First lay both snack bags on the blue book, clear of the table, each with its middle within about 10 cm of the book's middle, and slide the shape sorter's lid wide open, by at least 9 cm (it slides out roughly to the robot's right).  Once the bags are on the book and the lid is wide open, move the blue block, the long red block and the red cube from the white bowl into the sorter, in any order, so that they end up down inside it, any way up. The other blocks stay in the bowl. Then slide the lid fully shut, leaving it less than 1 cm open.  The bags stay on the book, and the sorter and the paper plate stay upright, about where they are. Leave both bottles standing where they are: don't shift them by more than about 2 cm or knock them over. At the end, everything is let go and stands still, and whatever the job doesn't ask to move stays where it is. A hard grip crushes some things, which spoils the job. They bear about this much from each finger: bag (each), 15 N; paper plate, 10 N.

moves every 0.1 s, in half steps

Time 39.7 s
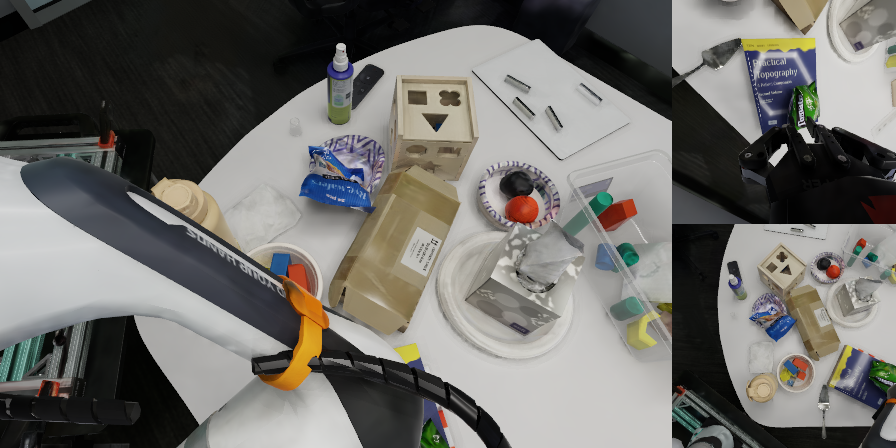C563 R516644239523596514596475512027e419524293

R458480619499458502500
R459492615499458502500
R460492611499458502500
R464490603497460500500
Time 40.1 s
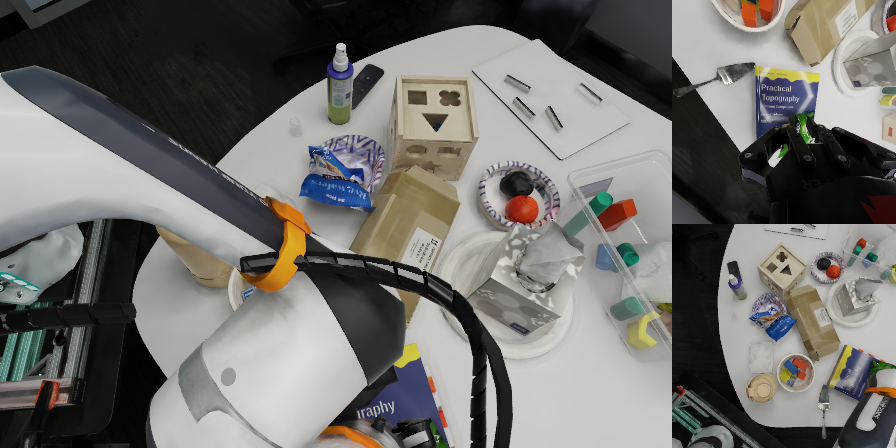C563 R513644255518597518592477530027e415519298

R464486603498458499500
R464484603498456499500
R463484598498458499500
R465486599497458500500
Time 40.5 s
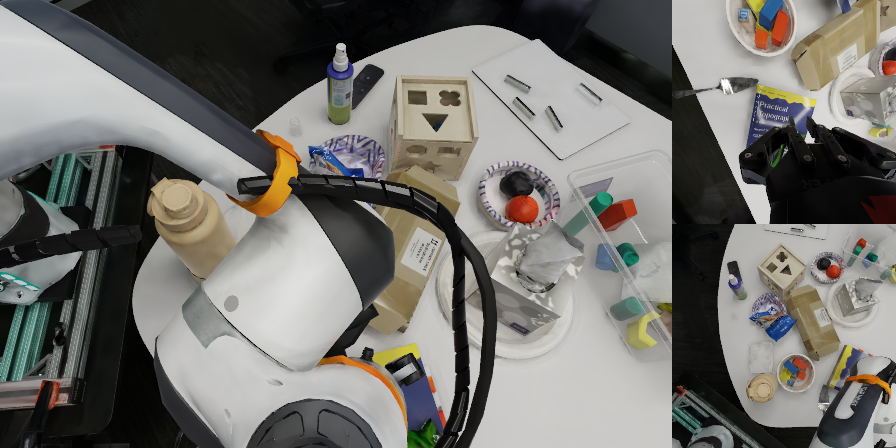C563 R512643268515596522586477545027e413517301

R464486601497458500500
R465488596498460499500
R466488598498458499500
R463488598500458500500
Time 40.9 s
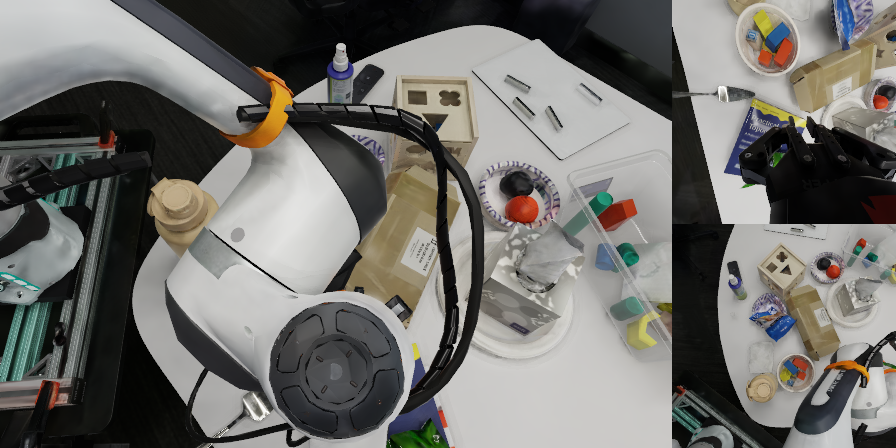C563 R509642283509596525575477562027e411515306

R466488592498460499500
R467488593498458499500
R466488595498458499500
R466488592498460499500
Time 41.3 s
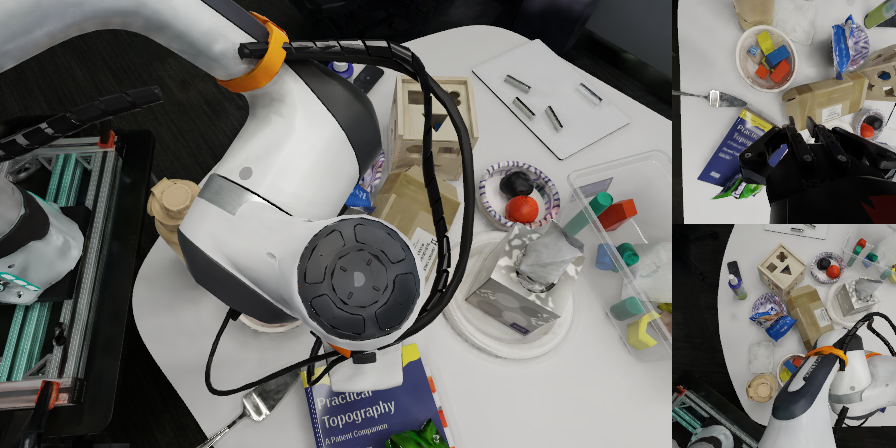C563 R507641297503596527562477575027e410513310

R466488592498458499500
R466488595498458499500
R467488590498458499500
R466490592498460499500
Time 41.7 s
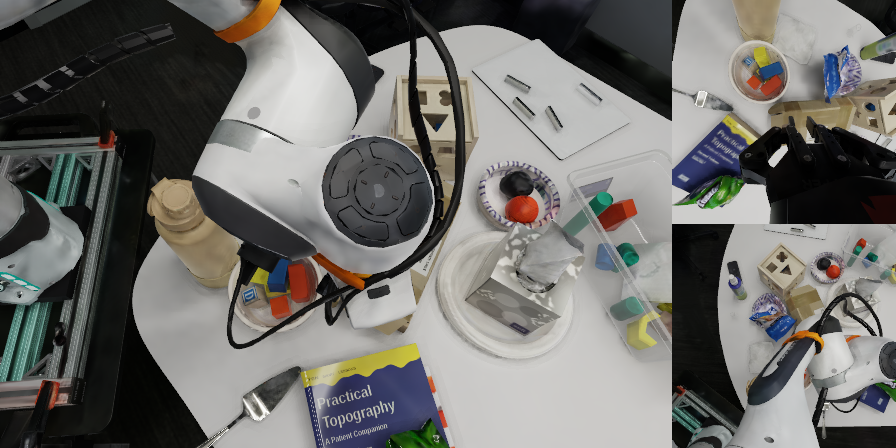C563 R505640311497596527547478586027e409512313

R467492593500458497500
R466494592501460498500
R468498583501462498500
R470502569498468499500
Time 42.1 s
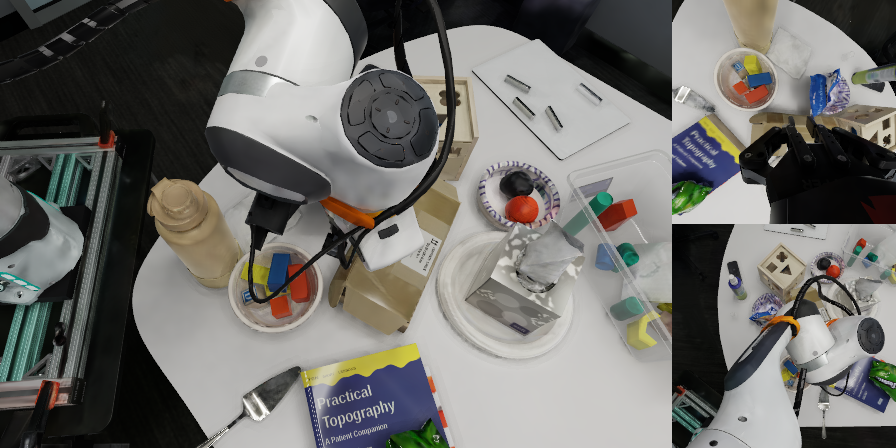C563 R503640324492596527533477592027e408512316

R473506556498472499500
R475506544498476499500
R479506537500480497500
R481504526500484497500
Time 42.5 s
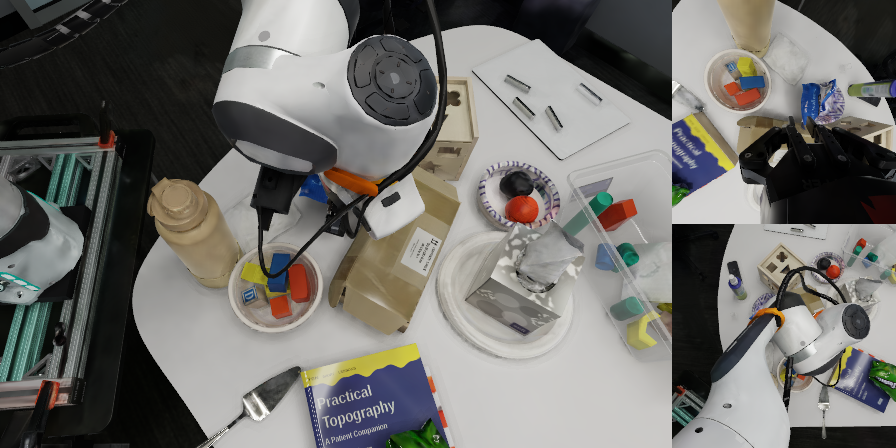C563 R501641332489596525522478595027e409512318

R483510520500486497500
R485514514500488497500
R487518512500490497500
R488520514500490497500
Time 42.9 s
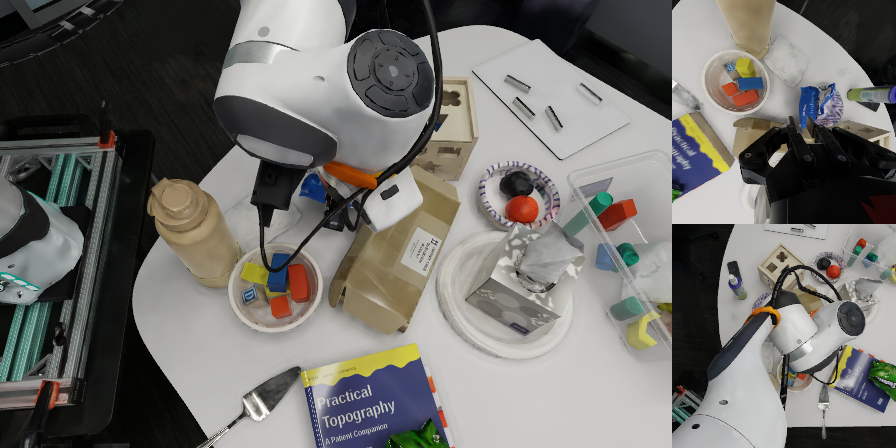C563 R500641334488596525520478595027e409512318

R490524515500490497500
R494522513501492496500
R495518509501492496500
R496514507500494494500
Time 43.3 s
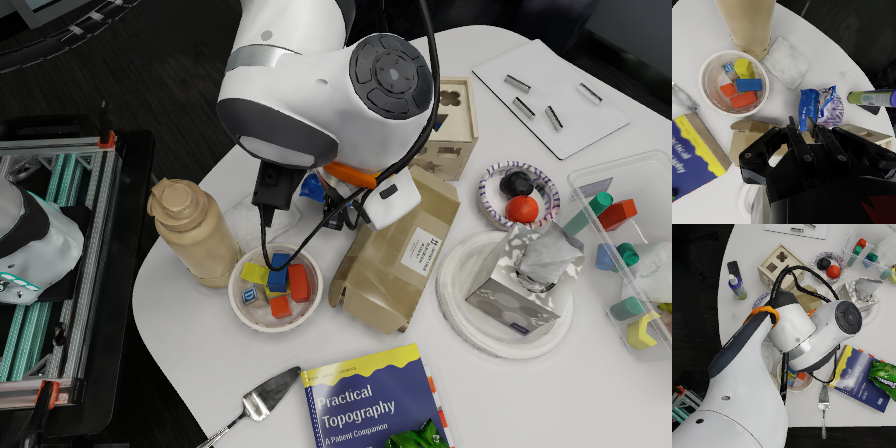C563 R499643335486596525518478596027e410512318

R498512506500494494500
R498510506500494494500
R498510506500494494500
R496508505501496496500
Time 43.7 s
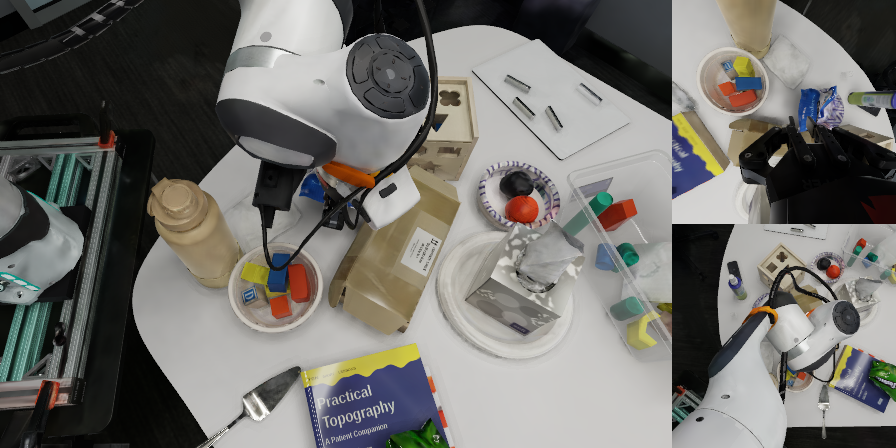C563 R499644336487596525516478596027e410512318

R496504502
R498502499
R500498500
hold
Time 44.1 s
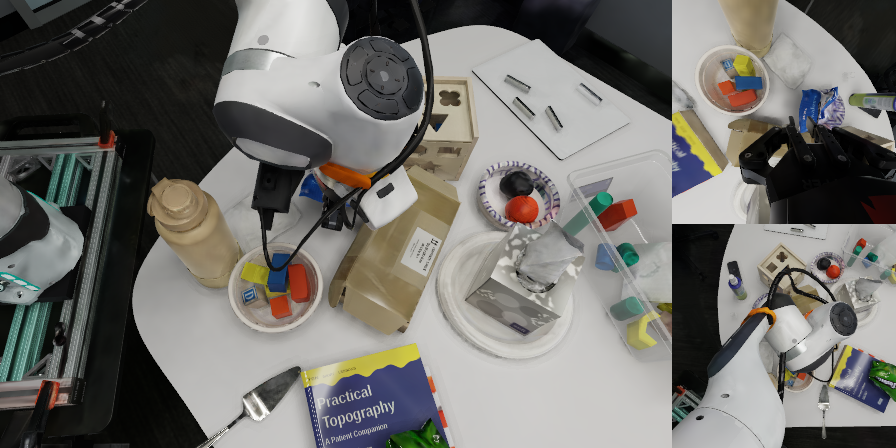C563 R499645336488596524515477596027e410512318

R500496500
R500496500
R500496500
R500496500
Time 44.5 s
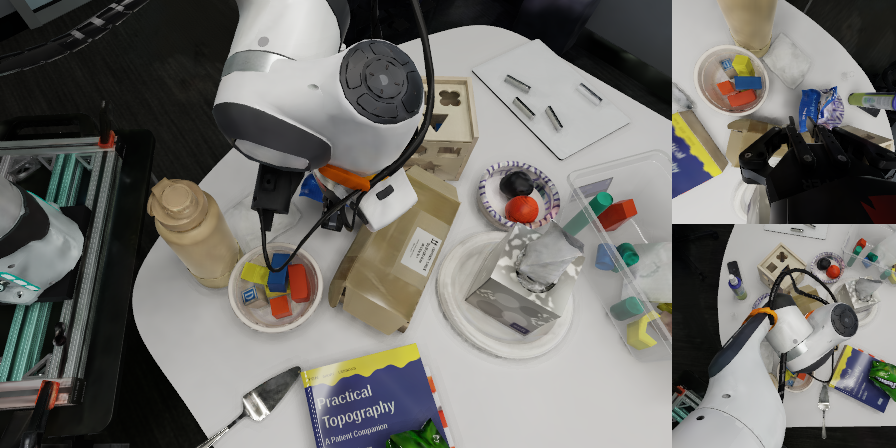C563 R499645336488596525515477596027e410512318

R499496502
R500496500
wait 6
R493508505508502499500
R489514506520504499500
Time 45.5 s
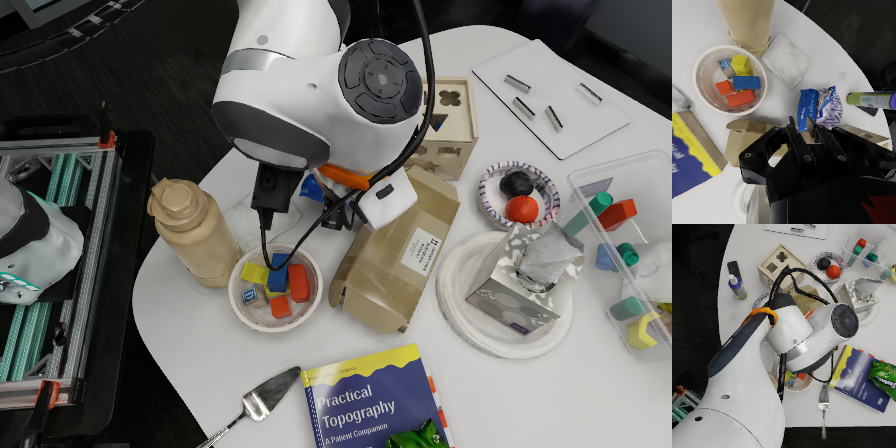C563 R499645337489595527516474595027e410512318

R482524508532504496500
R480532504538506496500
R482540503542506494500
R483544507545508494500
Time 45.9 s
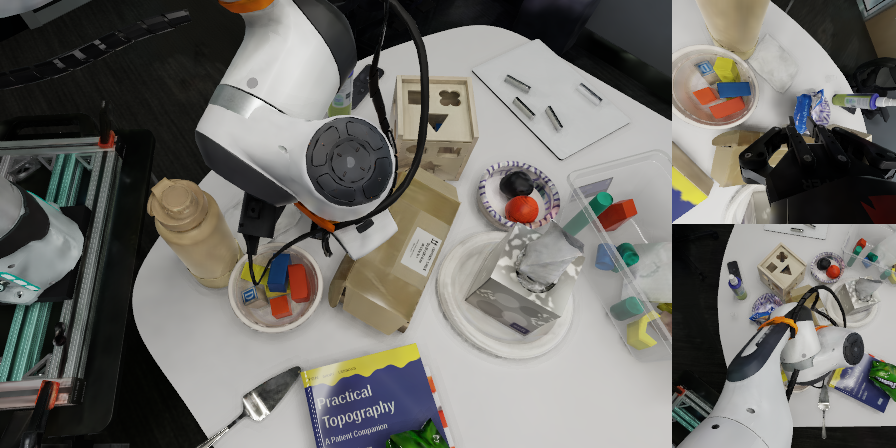C563 R496647338491590543518459589027e410512317

R487548518544506495500
R488546526541504496500
R493534526531502498500
R496528529525502498500
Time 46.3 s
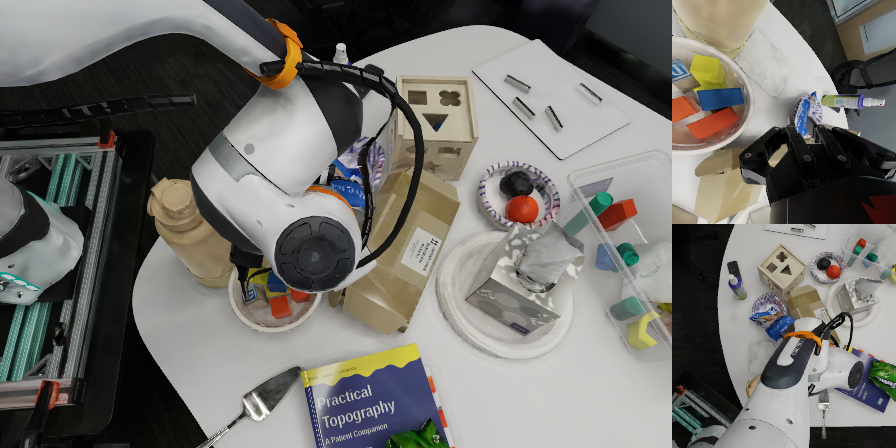C563 R493653340496579561519441578027e414515311

R498522527523502498500
R498518527520502499500
R497516521517500499500
R497516519516500500500
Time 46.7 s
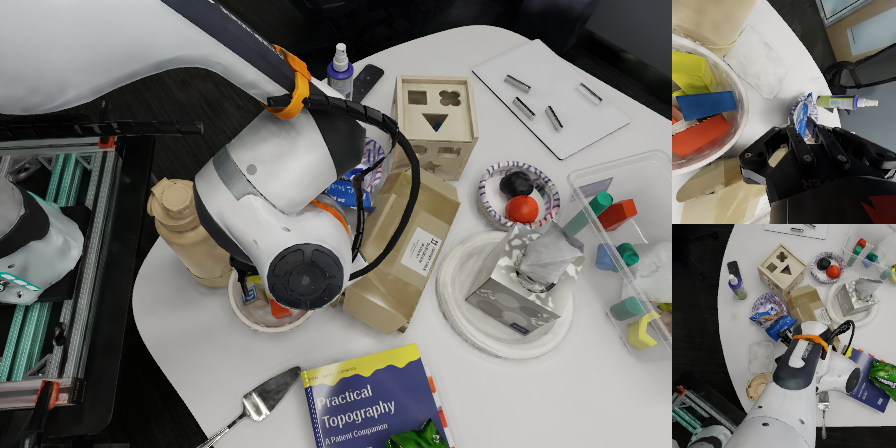C563 R493656343498574567519435573027e416517309

R497516519516500500500
R499516520518502500500
R500514518517502499500
R501512514513502500500
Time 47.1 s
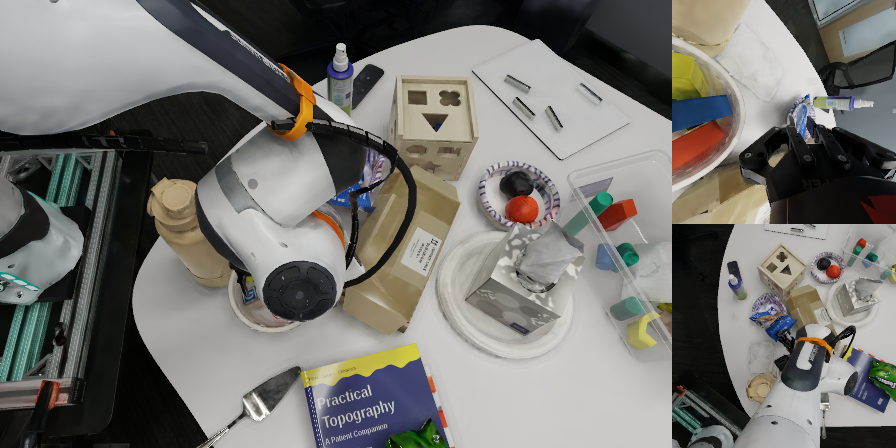C563 R492657345499570571519430569027e418518307

R502508510510500501500
R503504508507500501500
R505502507506500500500
R505502507506500500485
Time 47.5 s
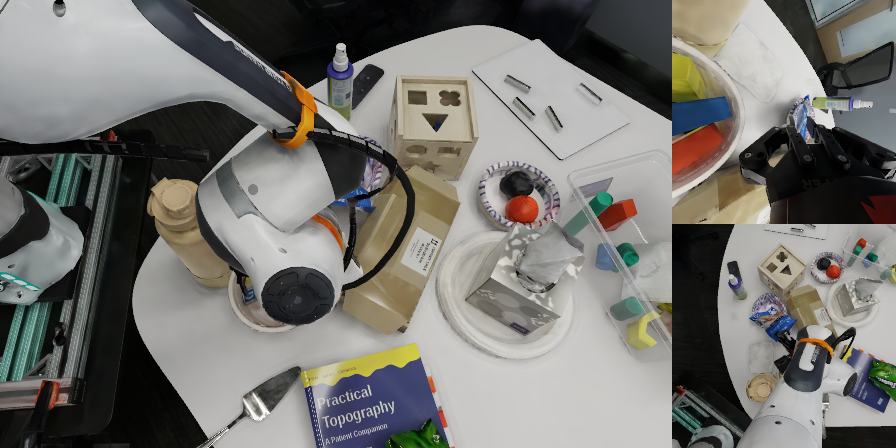C563 R491658345499569572519429568026e419519306

R505502504504500501485
R506502502504500501487
R504502501
R504502501
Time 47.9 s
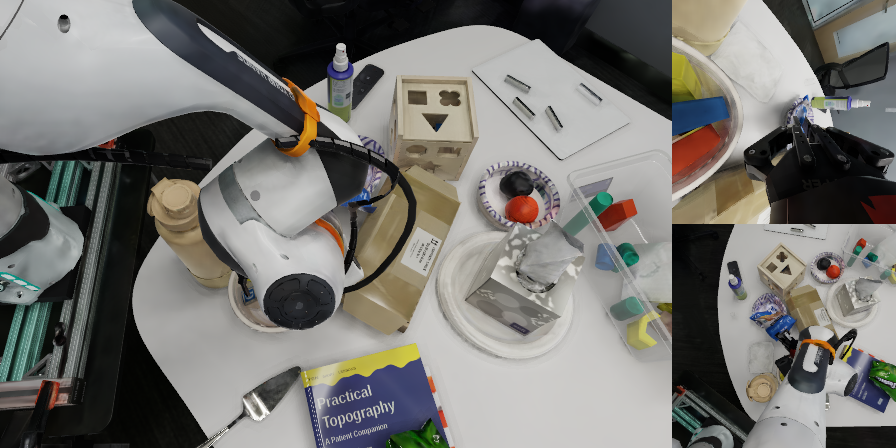C563 R492658346499568574520428567012e419520305

hold
hold
hold
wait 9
R498476499
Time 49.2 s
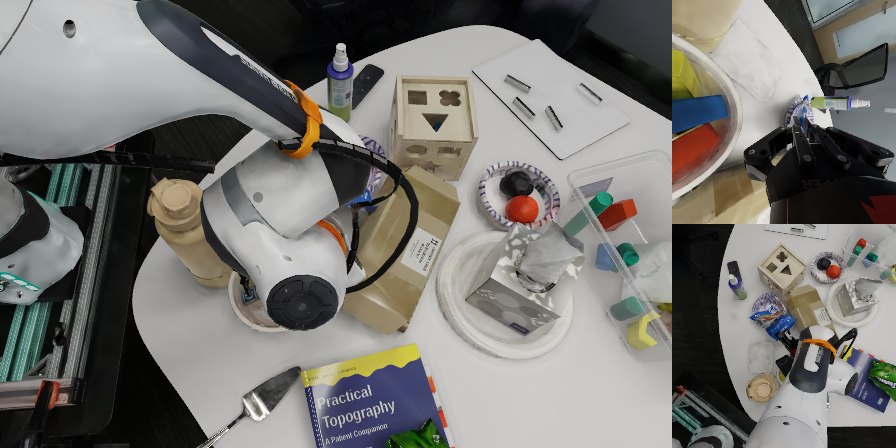C563 R492658346499567574519428566012e419520305

R498452499
R498412499
R497380497
R497360495
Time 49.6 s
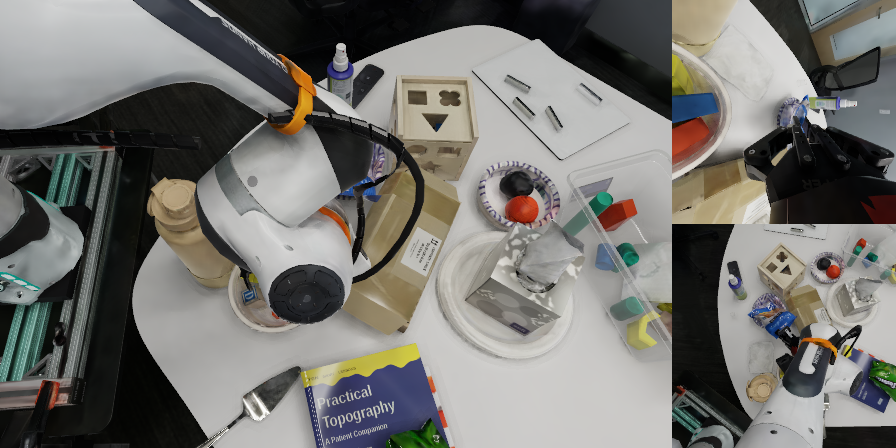C563 R493648347498566575518427566012e415516308

R492354493
R488378492496504502500
R485402493496504502500
R482444493497504503500
